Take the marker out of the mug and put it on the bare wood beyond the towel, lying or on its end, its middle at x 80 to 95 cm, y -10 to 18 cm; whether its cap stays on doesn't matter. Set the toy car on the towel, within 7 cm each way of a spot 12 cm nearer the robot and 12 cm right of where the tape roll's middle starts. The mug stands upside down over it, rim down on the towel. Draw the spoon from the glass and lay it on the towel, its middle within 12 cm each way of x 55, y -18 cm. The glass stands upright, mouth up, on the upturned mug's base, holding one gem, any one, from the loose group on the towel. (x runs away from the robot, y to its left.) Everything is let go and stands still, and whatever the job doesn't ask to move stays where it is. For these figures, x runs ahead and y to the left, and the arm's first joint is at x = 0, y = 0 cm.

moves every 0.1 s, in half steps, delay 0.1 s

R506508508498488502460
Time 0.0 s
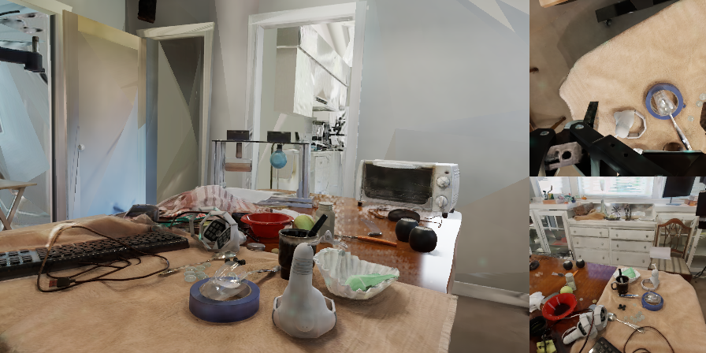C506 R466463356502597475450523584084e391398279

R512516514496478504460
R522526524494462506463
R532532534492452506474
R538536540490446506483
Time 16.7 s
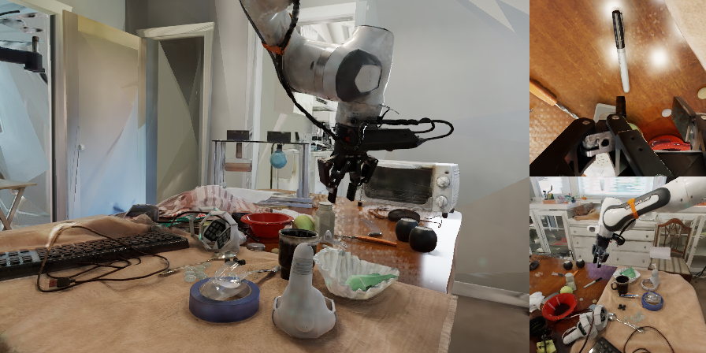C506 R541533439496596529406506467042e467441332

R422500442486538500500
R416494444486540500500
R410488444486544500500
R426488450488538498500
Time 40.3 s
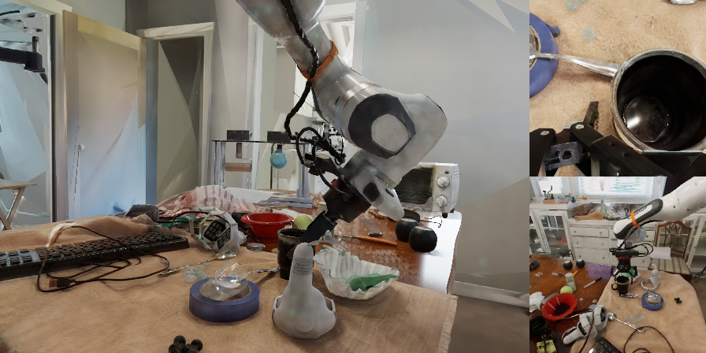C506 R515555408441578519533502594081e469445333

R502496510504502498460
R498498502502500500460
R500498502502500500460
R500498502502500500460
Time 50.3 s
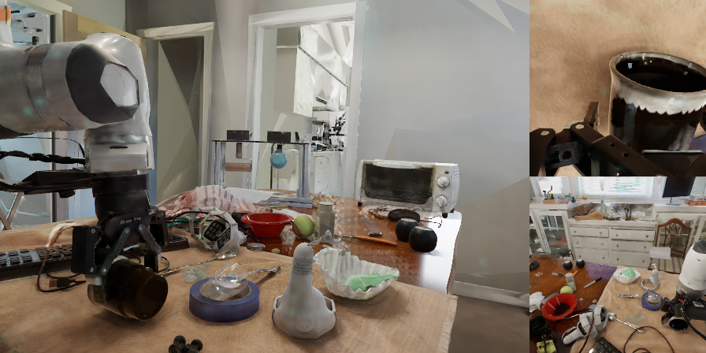C506 R454558366502600496540502591084e423400310

R504496506534502552500
R506496504534504556500
R504496506534504560500
R506494514536504562500
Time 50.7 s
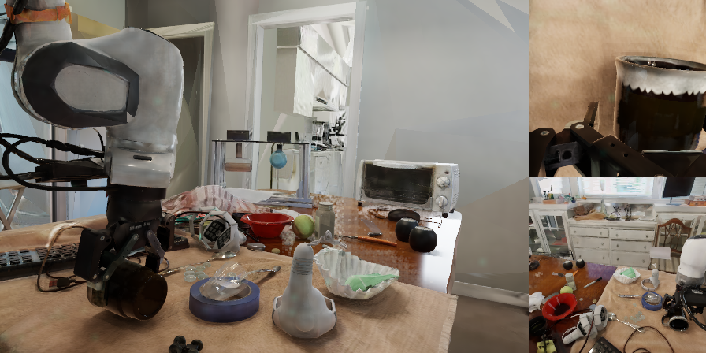C506 R452558364480598507541502591084e424400309

R510494522534504560500
R514500524530504554500
R514508524526504554500
R514512522526506552500
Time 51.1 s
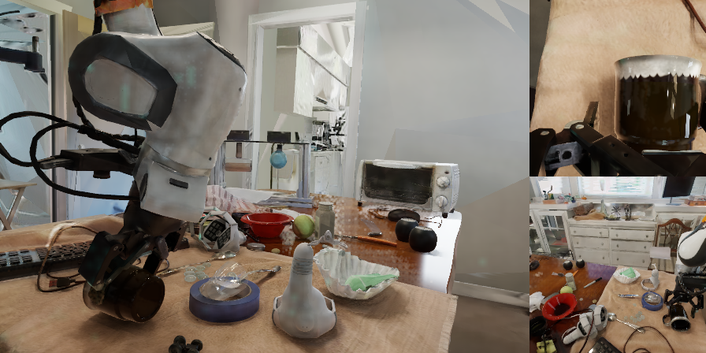C506 R451555364453586521541500591084e431402309

R516516520526506554500
R520518520522508546500
R522518518518508540500
R522518520512506526500
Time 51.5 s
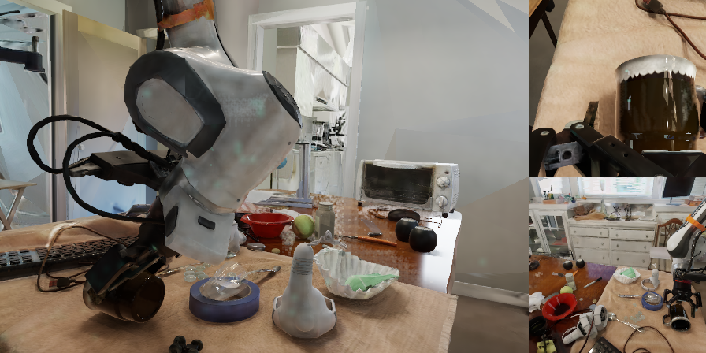C506 R451555365435570530541500591084e441406311

R520516520508506516500
R518514520504506510500
R516510518504506506500
R516508514502506504500
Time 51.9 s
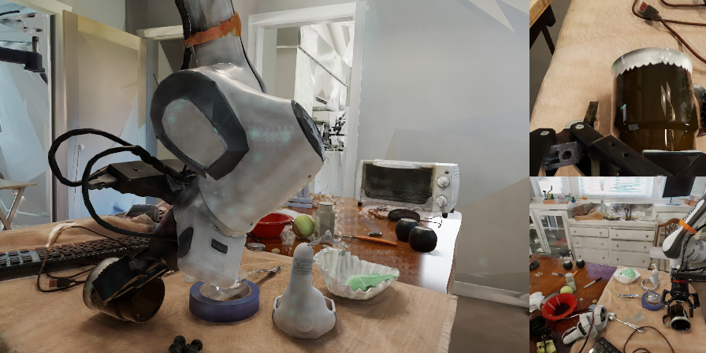C506 R451556365431565531541500591084e446409313

R516508514502506504500
R514510510502506504500
R510508506502504504500
R506508502
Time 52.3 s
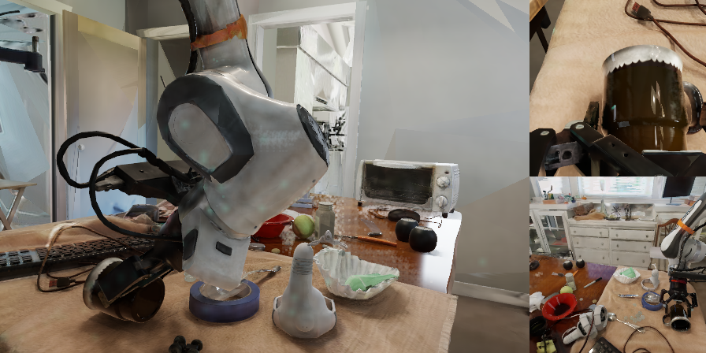C506 R453556367431564533543500590084e447410313

R502504500
hold
hold
hold
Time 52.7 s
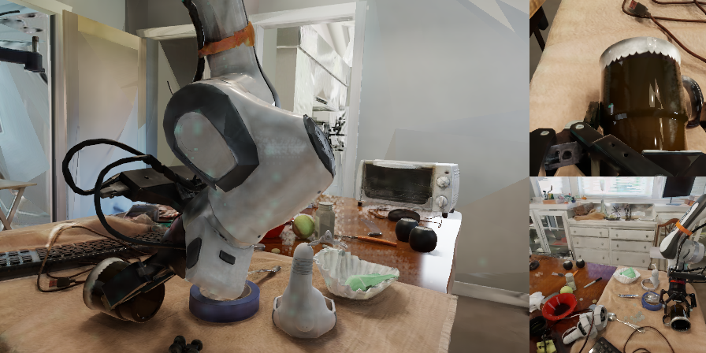C506 R453557367430563534543499590084e449411314

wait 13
R498500496
R498500496
R496500494
R494498492498498500500
R496500492
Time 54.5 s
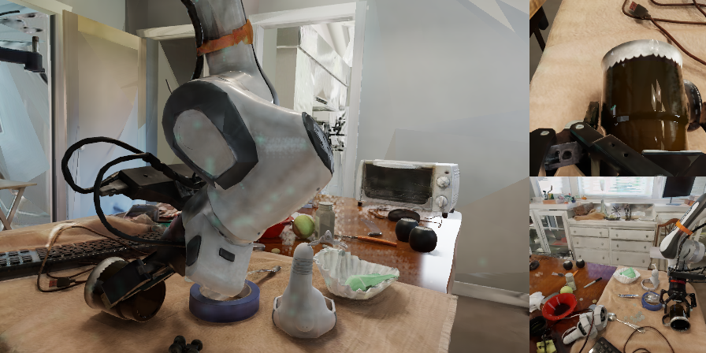C506 R453557367430563534543499590084e448411314

R498500494
R498500494
R500500494
R500500494498498498460
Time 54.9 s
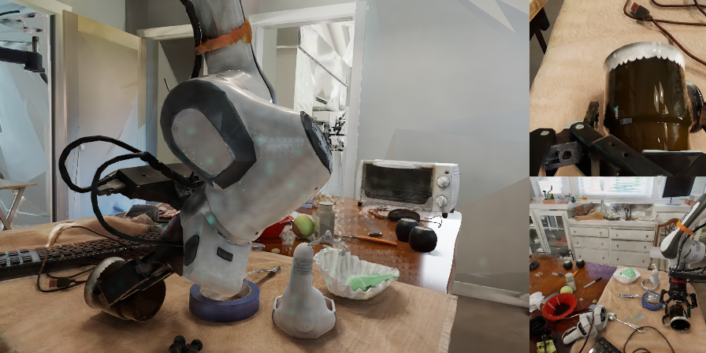C506 R452557367430563534543500590084e448410313

R500500496498498498460
R500502496498498500460
R502502496498498500460
R502502496498500500460
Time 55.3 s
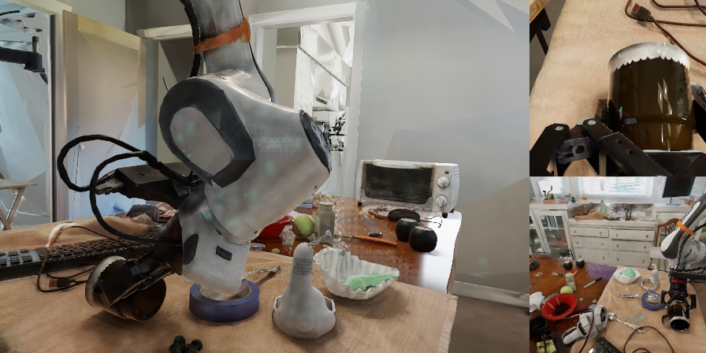C506 R452556367430563533542500591071e448410313

R502502498500500500460
R502502498
R504502498
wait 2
R504476498494502490490
R504448498488502478490
R506420496482504464490
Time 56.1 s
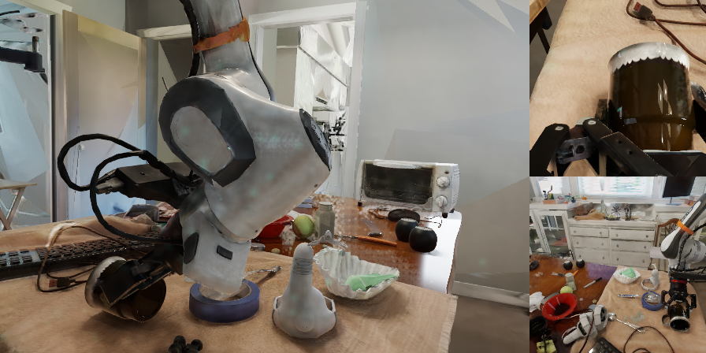C506 R453556366432566532542501591071e444408312

R502394498478504456490
R502404492472504452490
R506424482470502450490
R512454474468502452490
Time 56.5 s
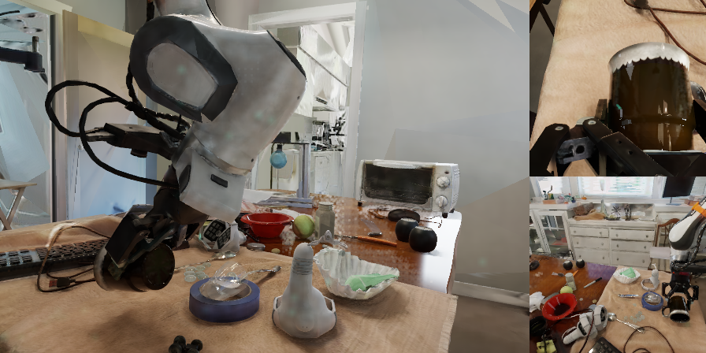C506 R456545366449583521543504590071e430400305

R518478468466502454490
R524492468466502456490
R526496472466502456490
R528496476466502456490
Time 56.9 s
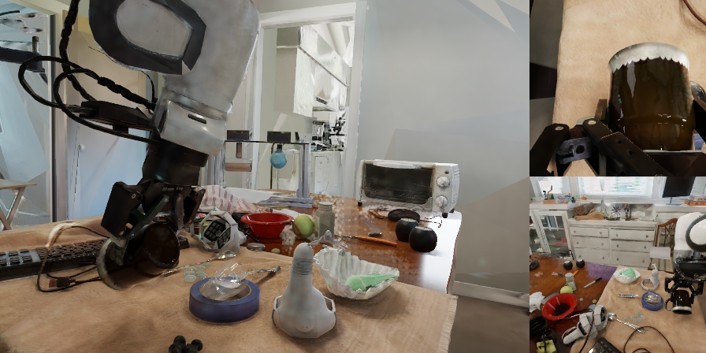C506 R460542360470595504544511589071e419397299

R528494478466502456490
R530494478468502456490
R532496476470502454490
R536498474474504452490
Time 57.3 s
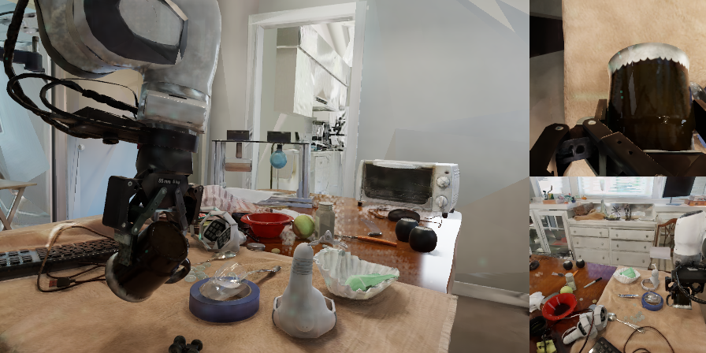C506 R465542356493599485547517586071e416397299

R538500472476504452490
R540502472480502450490
R542502472482502450490
R540504472484500448490
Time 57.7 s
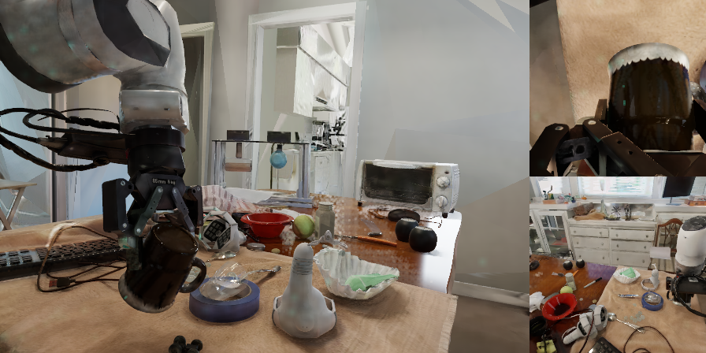C506 R471543351519594472552514584071e414397300

R538506474486500452490
R528508480488502466490
R524508482488502472490
R526506484488502474490
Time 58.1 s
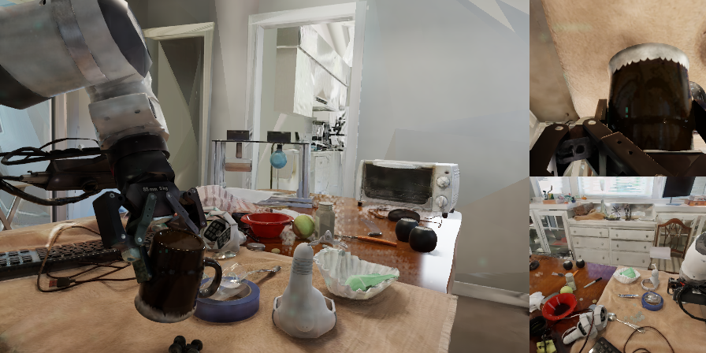C506 R475543348539586468555506584071e415397301

R526506486488502476490
R524506488490502478490
R518504494492502484490
R518504496490502484490
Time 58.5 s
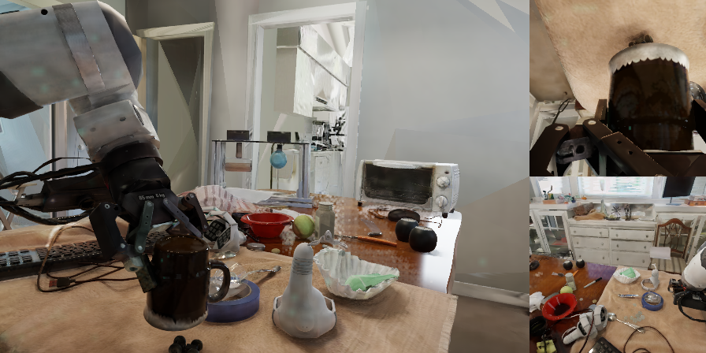C506 R478544345549580465556502583071e417397303

R520504496490500484490
R522504496490500482490
R518504502492500488490
R512504506492500492490
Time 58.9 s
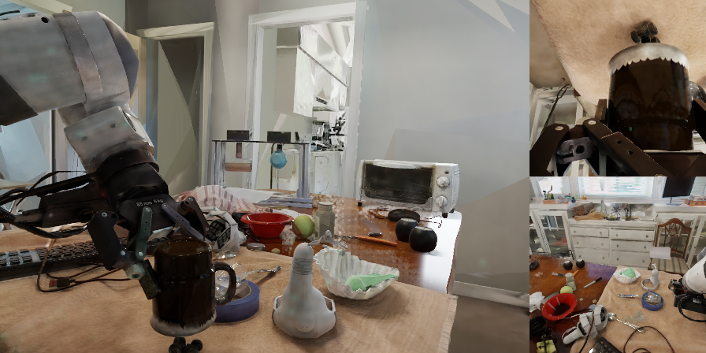C506 R480544343555575463556500583071e418398304

R508502510494500496490
R508500512494500498490
R508498512
R508498512
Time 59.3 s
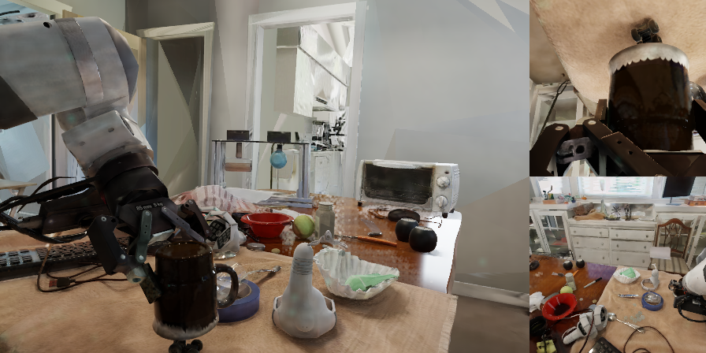C506 R480544343556573462556499583071e420398306

R504500510
R502502506
hold
hold
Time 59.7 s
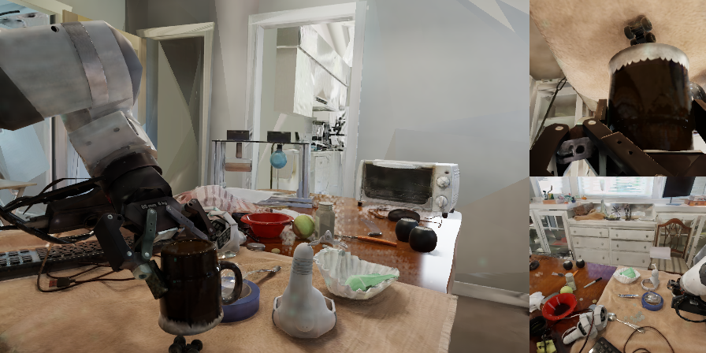C506 R481544344557572461556500583071e421399307

hold
hold
hold
hold
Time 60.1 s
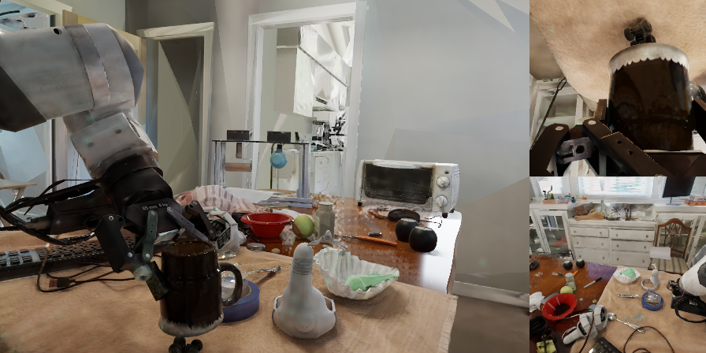C506 R481545344557572461556501583071e422399307

hold
hold
hold
hold
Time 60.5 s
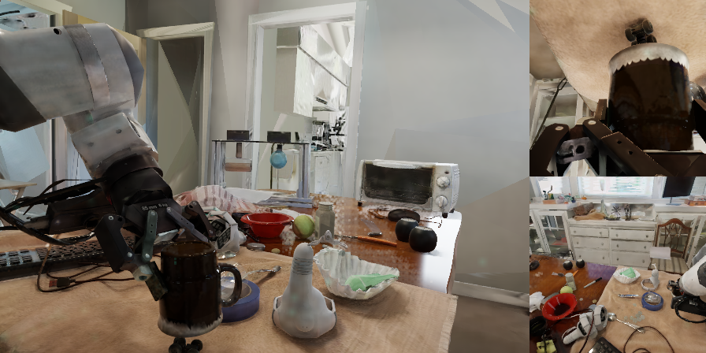C506 R481545344556573461556501583071e421399307

hold
hold
hold
hold
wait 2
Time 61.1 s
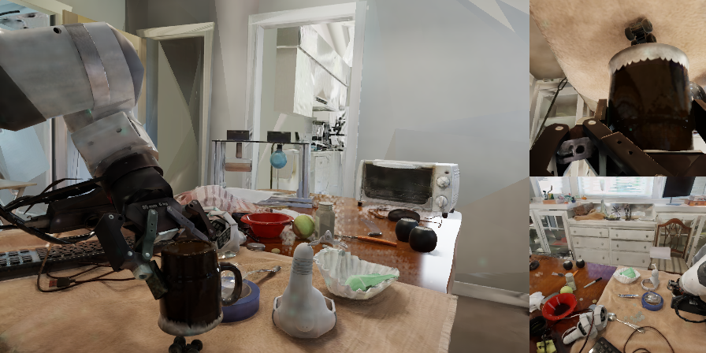C506 R481544344556573461556501583071e421399307

hold
R498502498
R496502498
R496522496
R496536496
R498540498
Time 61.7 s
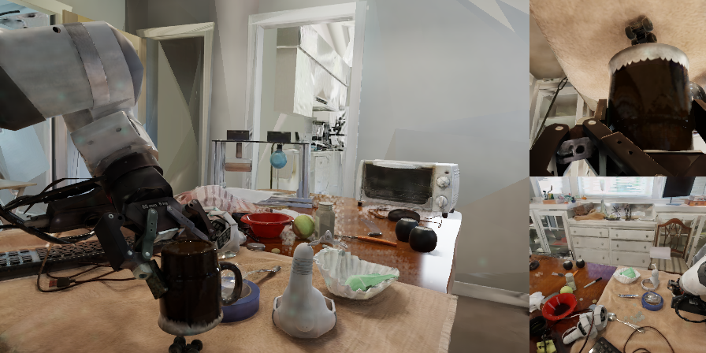C506 R481544344556573460556502583071e422399307

R500548502
R502550504
R504550508
R506546510
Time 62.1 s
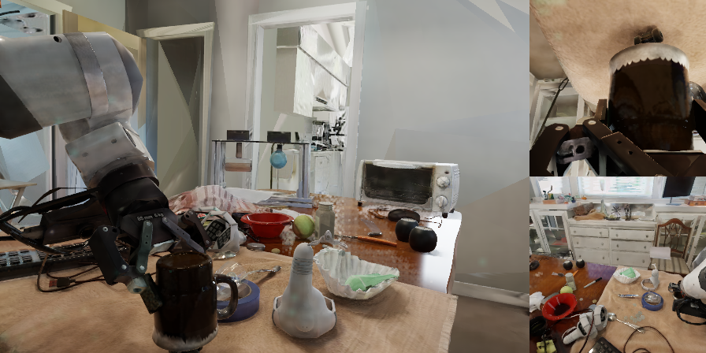C506 R480549342556573460556502583071e425400309

R508542514
R508540514
R508538514
R508538514
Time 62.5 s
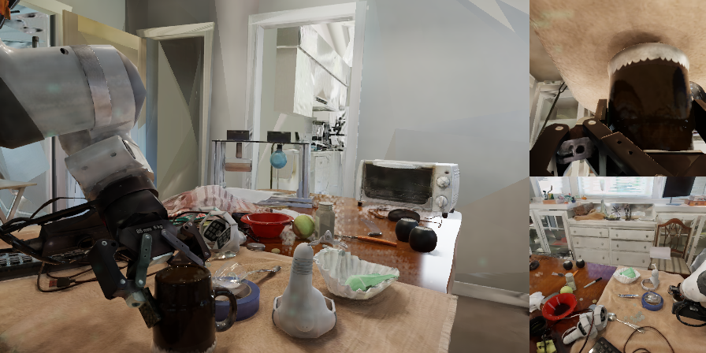C506 R480552342556573460556503583071e428401311

R508534514
R508528514
R506524512
R506520512
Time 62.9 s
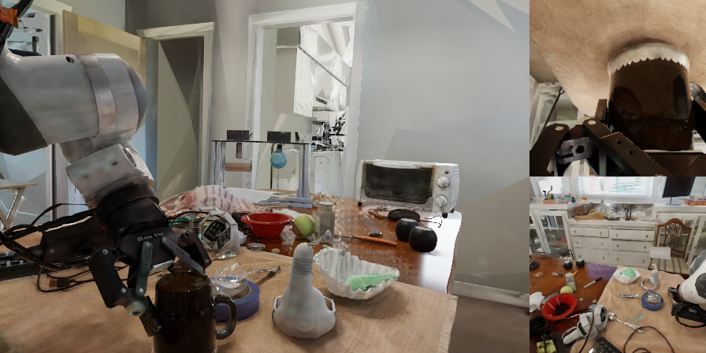C506 R480554342555573460556503583071e430402313

R508518512
R506516510
R504514508
R498514504502502502514
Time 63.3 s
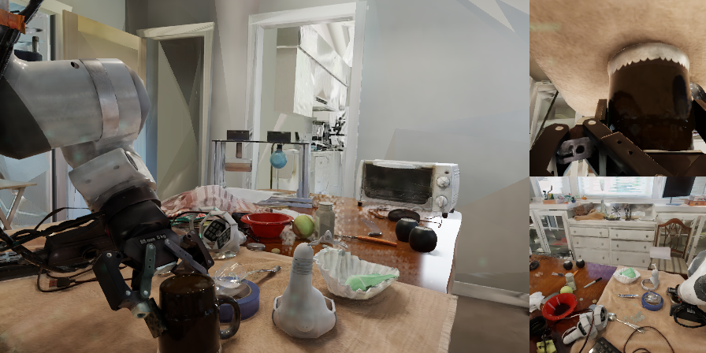C506 R481554344557572460556501583071e432403314

R496514502502502502514
R494512502502500502514
R492512500502500504508
R494508500
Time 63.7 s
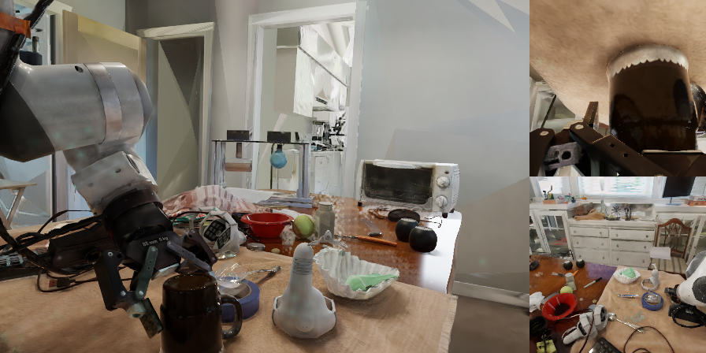C506 R481556344557572460556501583084e433404315

R496502500
hold
hold
hold
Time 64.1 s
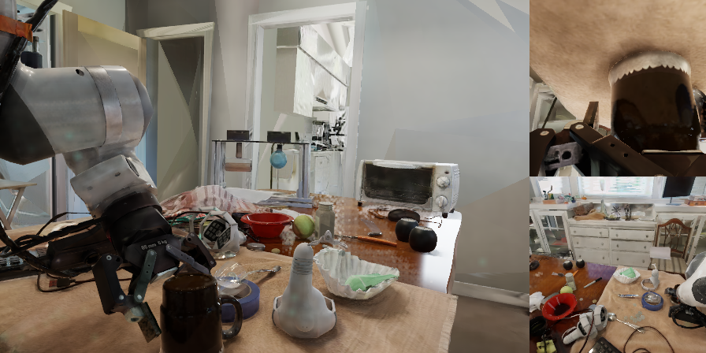C506 R481557344557572460556501583084e434404315

hold
R500496498
R500496498
R500494496
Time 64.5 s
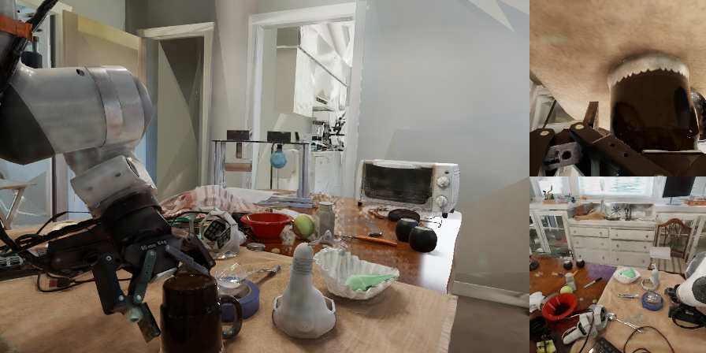C506 R481557344556573461556501583084e434404315

R500494496
R500494496
R500496496
R498496496
R498498494
R498498496
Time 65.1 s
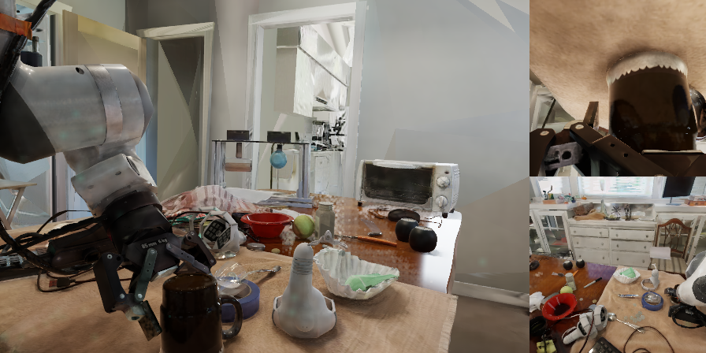C506 R481556344557573461556501583084e433404315

hold
hold
hold
hold
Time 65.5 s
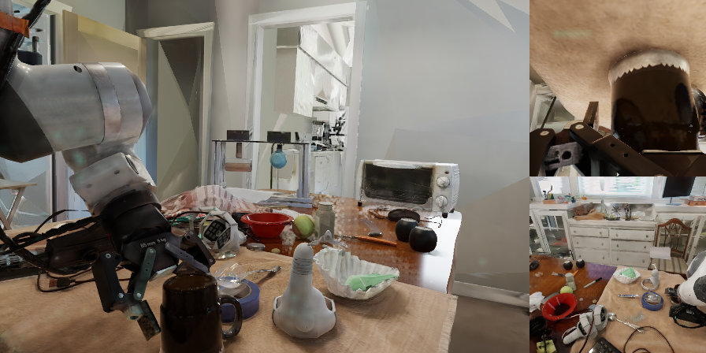C506 R481556344557573461556501583084e432403314

hold
R480478512
R462454526
R448414538500492504500
R442378544502484506500
R460368534502470512500
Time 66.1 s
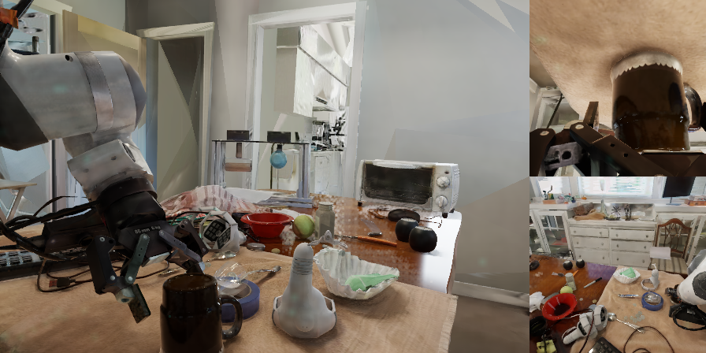C506 R475549349553576461555504583084e424401310

R480366522504460516500
R502394518502452518500
R512422518500450520500
R518456528498450522500
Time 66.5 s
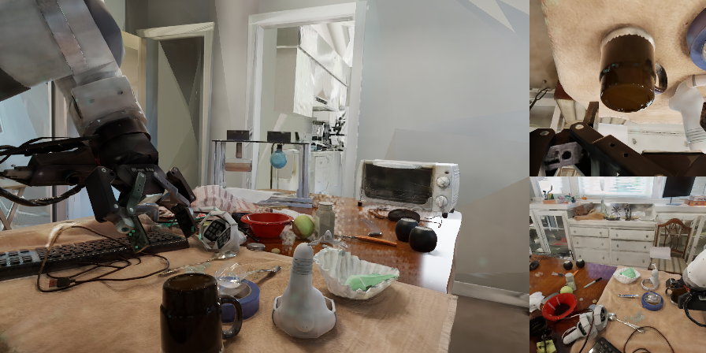C506 R474532354552581474536507593084e407396297

R518482538494450524500
R520498548492450524500
R520508554490450526500
R522510560490450526500
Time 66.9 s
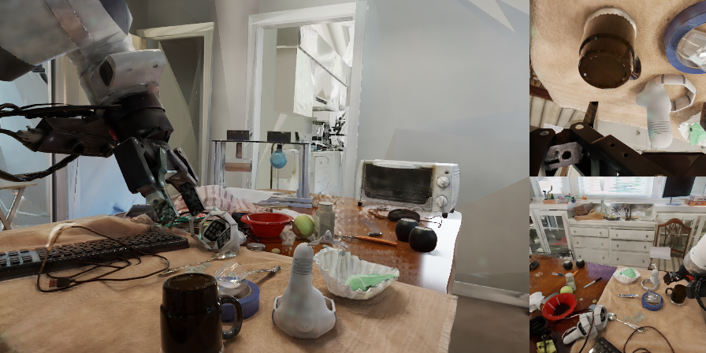C506 R478528359549586486509511599084e403396291

R526512566490450526500
R526518568488452528500
R528522570488452528500
R528524570488452528500
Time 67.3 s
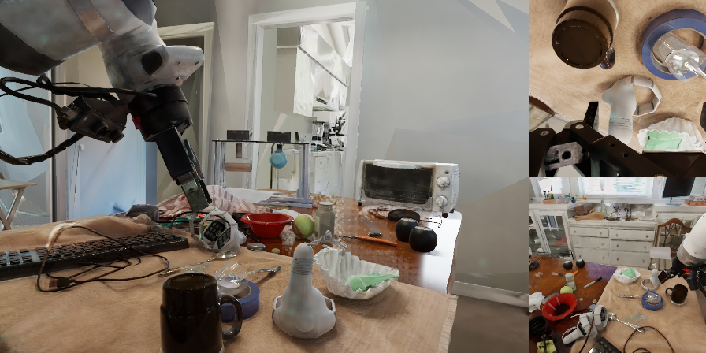C506 R483527367541591495482513597084e408396293

R530526570488450528500
R530528570486450528500
R528528570486450528500
R528530572486450528500
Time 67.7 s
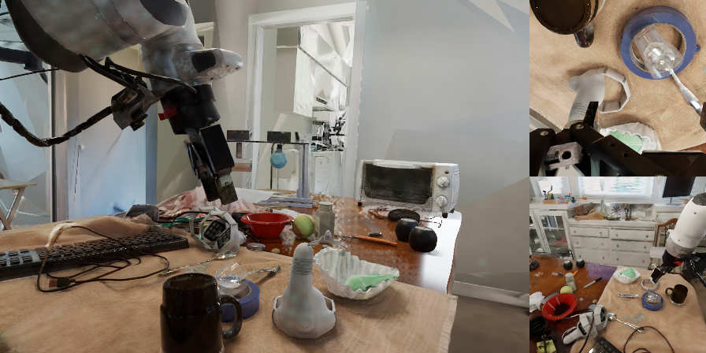C506 R488526375531595501457513589084e414396297

R526532572486450528500
R526532568484450528500
R526534566482450530500
R524534564482448530500
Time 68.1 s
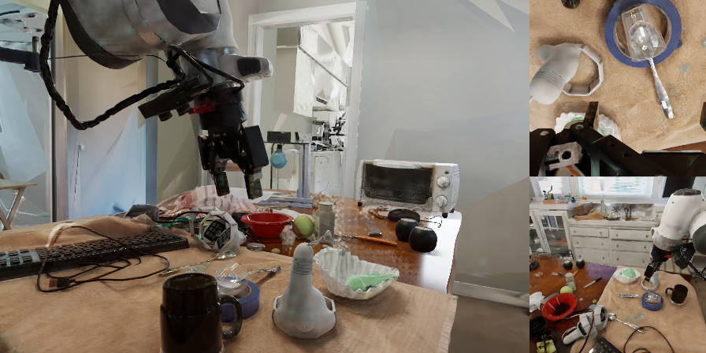C506 R493526384520598505434509574084e421398303

R522534566482448530500
R520554560482454528460
R516570552484462526460
R510580544484468524460
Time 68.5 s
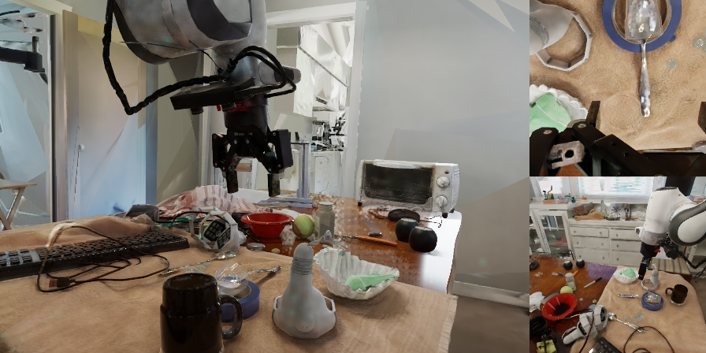C506 R498527392510599505417505556071e428401309

R502574532486478520465
R494570524488488518474
R488562516490494514484
R484558510490496512494
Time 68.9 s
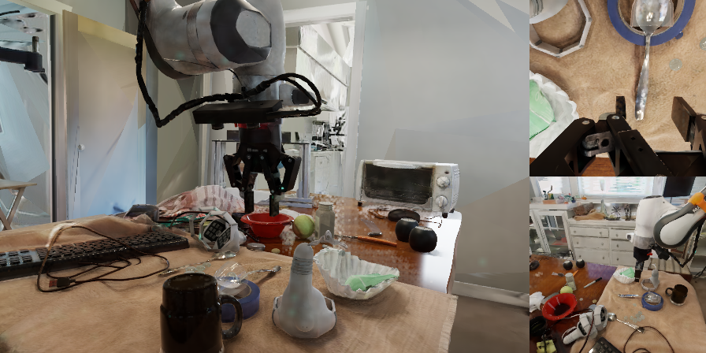C506 R500534396505600503412503548035e434404315

R482554508490498512500
R482552508492498510500
R482550508492500510500
R484552508492500508500
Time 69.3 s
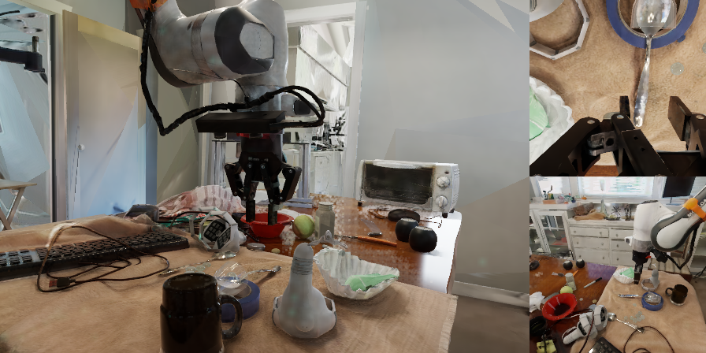C506 R500537396504600502412502547036e436406317

R484550510494500508500
R486546510494500508500
R486540510494500506500
R488536510494500506500
